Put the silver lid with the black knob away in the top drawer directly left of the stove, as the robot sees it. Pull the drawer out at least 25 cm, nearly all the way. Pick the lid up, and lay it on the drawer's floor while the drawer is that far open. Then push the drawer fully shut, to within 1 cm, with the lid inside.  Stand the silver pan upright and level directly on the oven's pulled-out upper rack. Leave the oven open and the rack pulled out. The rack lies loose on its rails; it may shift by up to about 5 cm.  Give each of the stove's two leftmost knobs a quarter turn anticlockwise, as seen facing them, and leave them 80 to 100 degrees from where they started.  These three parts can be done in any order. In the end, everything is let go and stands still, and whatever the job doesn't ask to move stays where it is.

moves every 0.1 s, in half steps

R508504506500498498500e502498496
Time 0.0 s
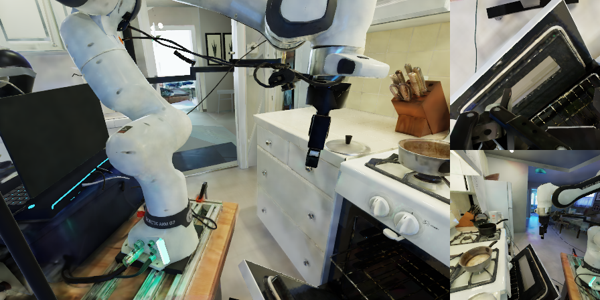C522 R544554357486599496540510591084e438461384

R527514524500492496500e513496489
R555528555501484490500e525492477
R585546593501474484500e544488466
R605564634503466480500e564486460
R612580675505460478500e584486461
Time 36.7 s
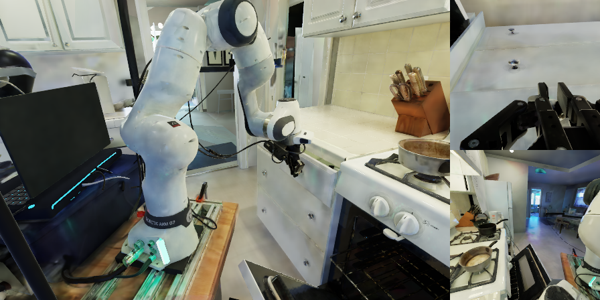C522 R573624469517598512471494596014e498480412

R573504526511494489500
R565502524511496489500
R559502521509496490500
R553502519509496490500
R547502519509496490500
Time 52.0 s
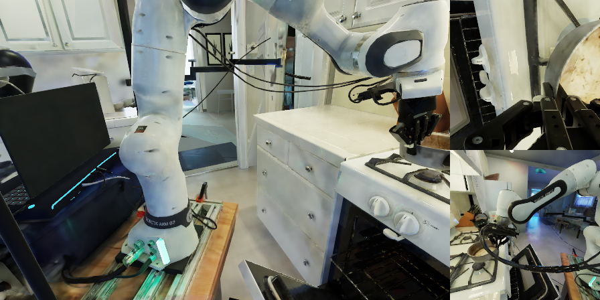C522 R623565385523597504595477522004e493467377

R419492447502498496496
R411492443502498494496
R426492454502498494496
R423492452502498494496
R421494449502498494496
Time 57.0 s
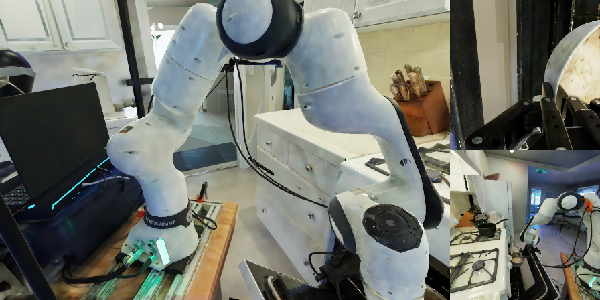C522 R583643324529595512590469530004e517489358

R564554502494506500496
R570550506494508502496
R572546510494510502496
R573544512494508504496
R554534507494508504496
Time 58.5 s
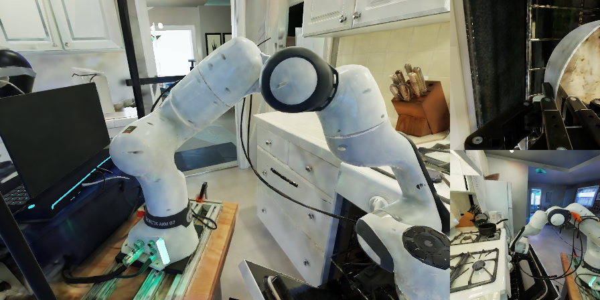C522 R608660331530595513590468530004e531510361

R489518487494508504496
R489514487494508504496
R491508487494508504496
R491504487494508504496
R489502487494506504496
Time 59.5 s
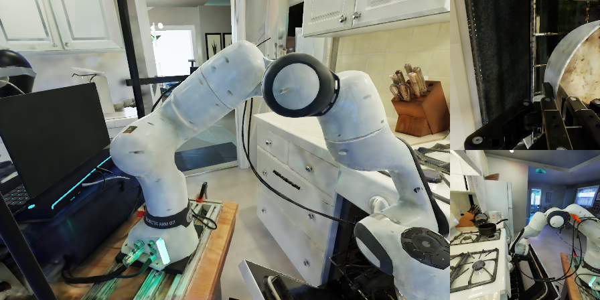C522 R608662330529595509591470528004e532512362

R492500500
R492500500
R492498502
R494498502
R498496502
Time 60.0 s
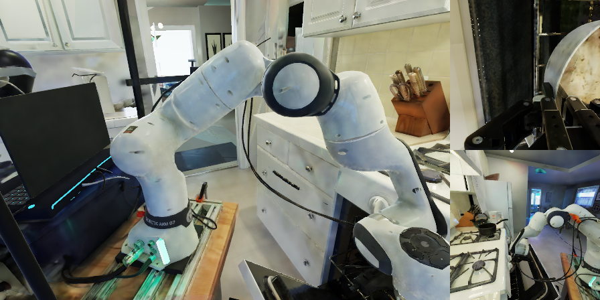C522 R607663329528596508591471528004e532512362

R500496502
R500496502
R500496502
R500496502
R500496502
R500496502
R500496502
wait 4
R502500502500500498531
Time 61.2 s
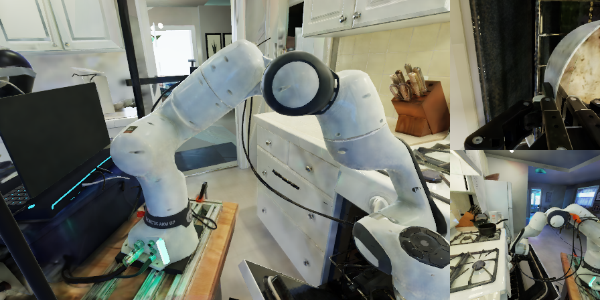C522 R606662330528596509591471528005e532512362

R502500502500500498531
R502500502500500498529
R500502500500500498521
R498504498500500500512
R498504498
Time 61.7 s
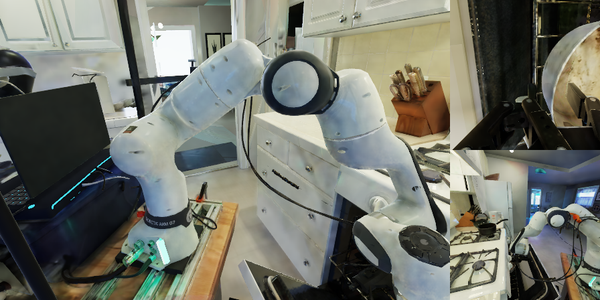C522 R607662330528595509591470528035e532511362

R498504498
R500502498
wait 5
R488460497
R476420493502502498500
R466402496512510497500
R458398504524520493500
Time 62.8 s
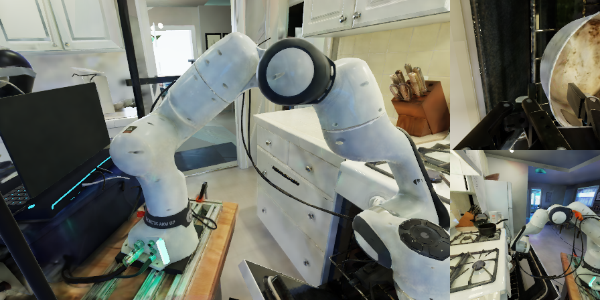C522 R605655328530595509592469525035e529506361

R453406513537526492500
R451418521543528490500
R453426523545530488500
R455430526545530488500
R460430530545530488500
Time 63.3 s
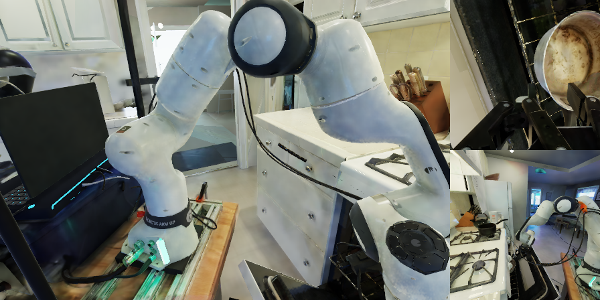C522 R598642329540589523592460498035e519493354

R466430532545530488500
R472428534545532488500
R474430537545532488500
R480430539545534488500
R482430541545534488500
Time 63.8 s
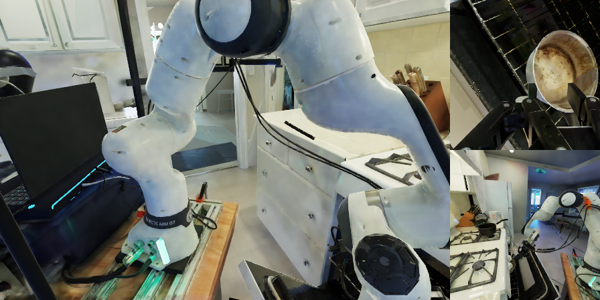C522 R594632333553578535585456469035e511485350

R488432543545534488500
R491432546547536491500
R495432550547536491500
R499434552547536491500
R501434552547534491500
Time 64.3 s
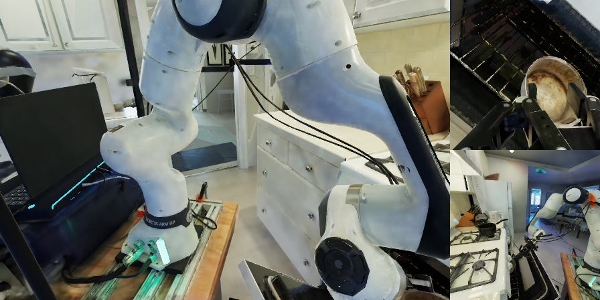C522 R593622341567563540572461442035e505480349

R503434552549534491500
R503434550549534491500
R503434550549536491500
R503434548549536491500
R503432550549536491500
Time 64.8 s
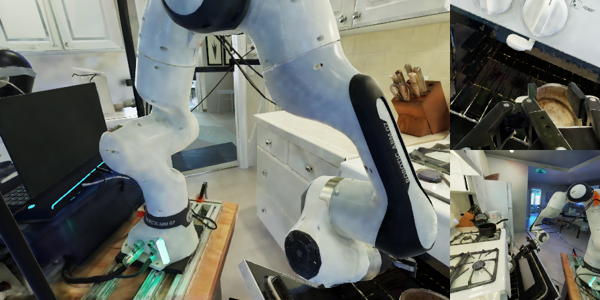C522 R595613349580547538554474420035e501476351

R503432548549534491500
R503432548549534491500
R501432546549534491500
R501432546549534491500
R498446532536524494500
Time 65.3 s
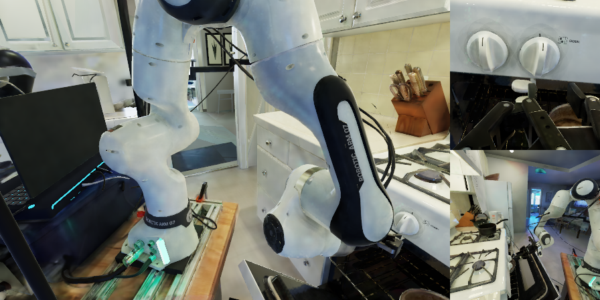C522 R597604358590533530534493406035e497473354

R497462520524512495500
R498472508516506497500
R500478502514504499500
R500482502512502499500
R500484504512502499500
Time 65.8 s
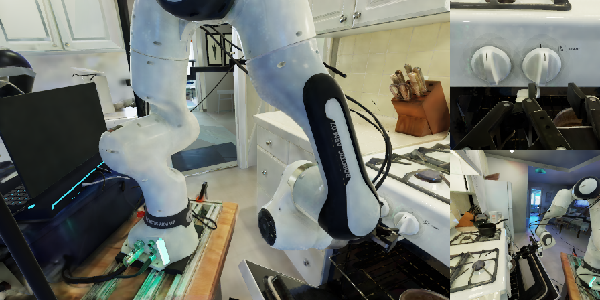C522 R596602359591530528530497405035e496472355

R500486504510500501500
R498490502506500500500
R498494502
hold
hold
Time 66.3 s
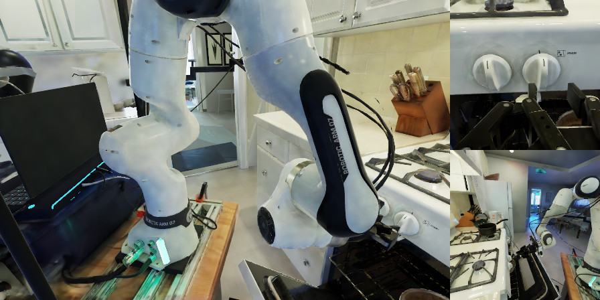C522 R596600359592529528529501404035e495471356

hold
hold
hold
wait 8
R522508505
R541514512
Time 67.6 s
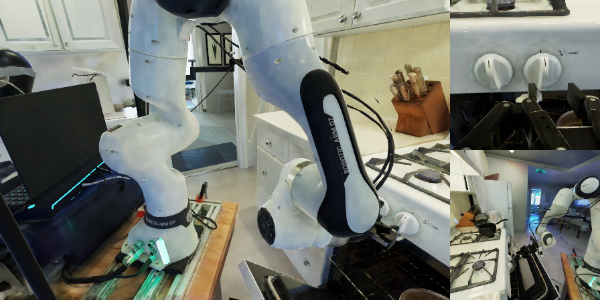C522 R597599359591528529530501405035e495471356

R557518517
R565526522
R559530519
R553534517
R547534513498502506500
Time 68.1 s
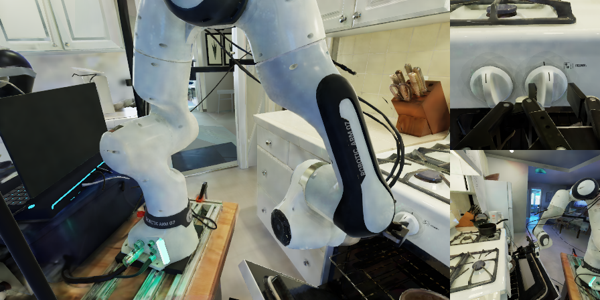C522 R604600362592526531531501405035e499474355

R538532508498502506500
R530528506498504506500
R522526505498504506500
R518524505496504506500
R514522505496504506500
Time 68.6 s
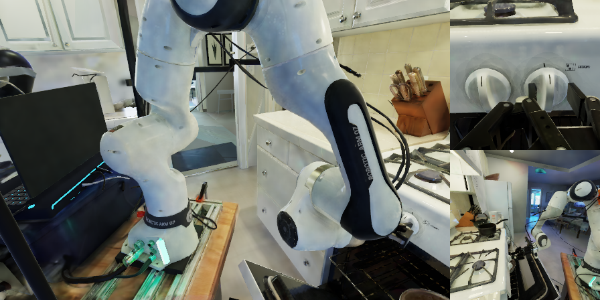C522 R607601363592526531531502405035e502475354

R514522505496504506465
R512522505496502506465
R512522505496502506467
R512518505496502506477
R508512502496502504486
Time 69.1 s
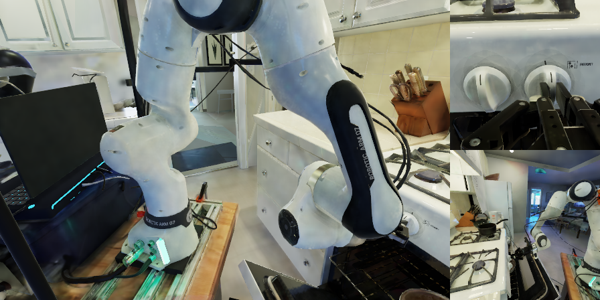C522 R608602363591527530531502405010e502476354

R508510500498502504490
R508510500498502504490
R508510500498502504490
R508510500
R508510500
R508510500
R508510500
R508510500482496497490
R508508500466492492490
R508508500457488490490
R508506500451488487490
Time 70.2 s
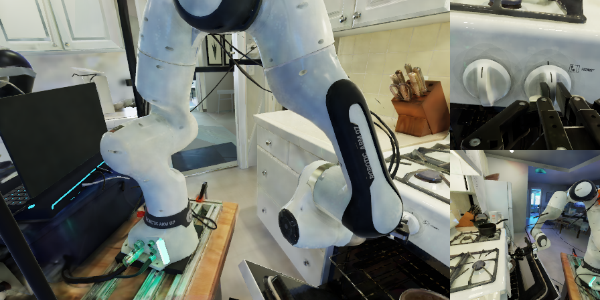C522 R608602363591527530534490406010e502476355

R508506500449486487490
R508506500447486487490
R508506500447486487490
R510506501447486485490
R510506501447486485490
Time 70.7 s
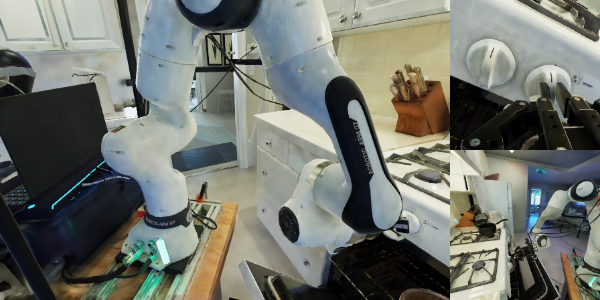C522 R608601364591528530540455420011e502475357

R510506501447486485490
R510506499447486485490
R510506499447486485490
R510504499449486485490
R510504499449486485490
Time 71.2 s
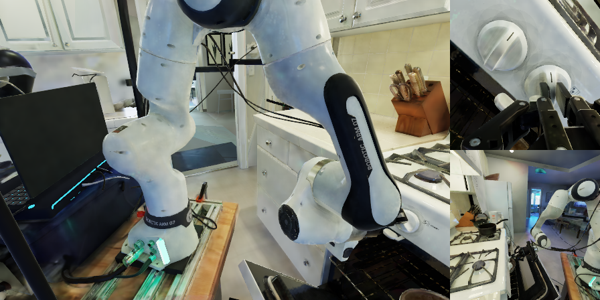C522 R608601365591529530541428444011e502475359

R510504499447486483490
R510504499447486483490
R510504499447486483490
R510504499447486483490
R510504499447486483490
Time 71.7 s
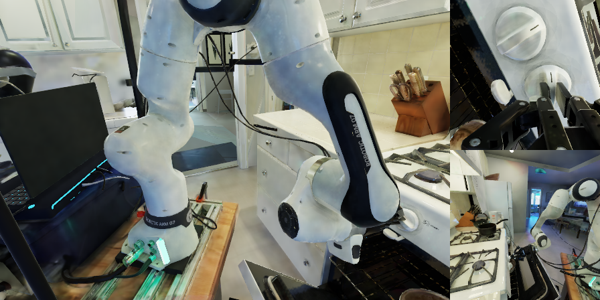C522 R608601365591529530537411475010e502474361

R510504499449486481490
R510502499449486481490
R510502499449486481490
R510502499463490486490
R512502497476496491490
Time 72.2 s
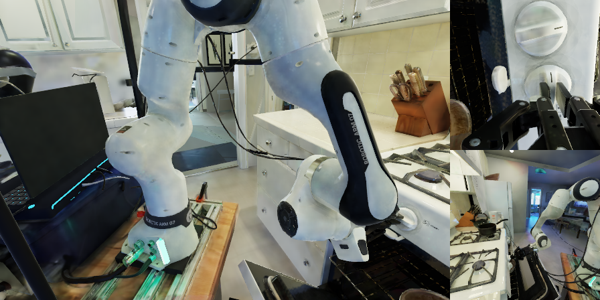C522 R607601366591530530530405504010e503474362

R512502497488498493490
R512502495494500496490
R512502495
R512500495
R512500495
R512500495
R512500495
R512500495
R512500495
R512502495
R512500495
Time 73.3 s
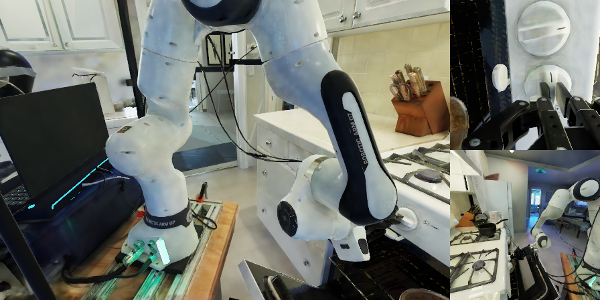C522 R607601366591530530529405507010e503474362

R512500495496500496522
R512500495496500496522
R512500495498502496522
R508502496498500498513
R500502496
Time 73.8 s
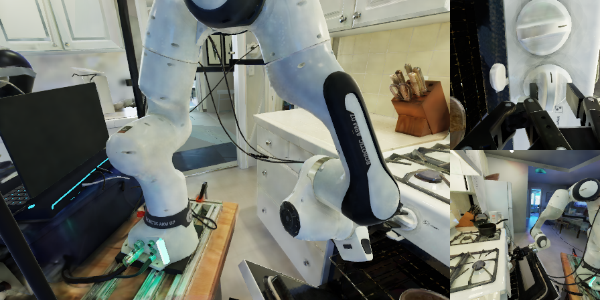C522 R609602366591529529528404508033e504475363

R498500496
R496498498
R496496500
R498494502
R498496504
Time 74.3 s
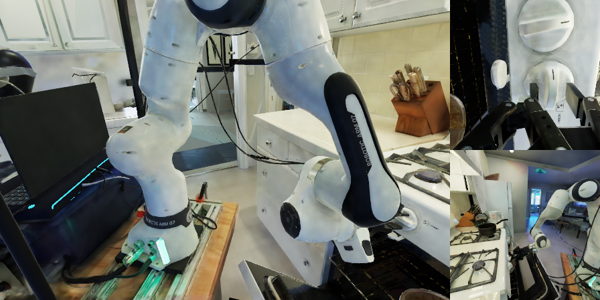C522 R609602365591529529528404508032e504475362

R496496504
R496498502
R470490494
R447484487
R437486515514504505500
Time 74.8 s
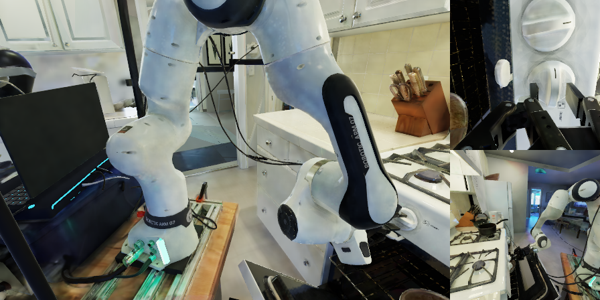C522 R608602365591529529528404508032e504475362

R437486545526508507500
R453484555530510508500
R460484570534512510500
R466486570535512510500
R468486568535512510500
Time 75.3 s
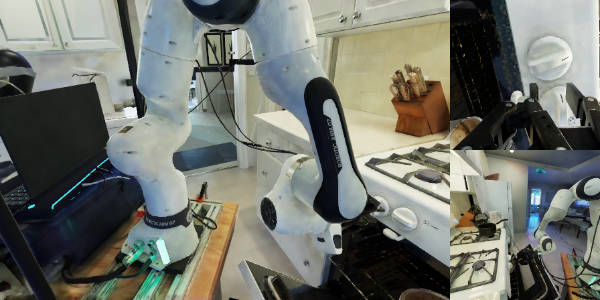C522 R599604375591529530533406491032e501473365

R475486547528510508500
R483484525557520517500
R490482507591532529500
R492480500616540537500
R494480496628544541500
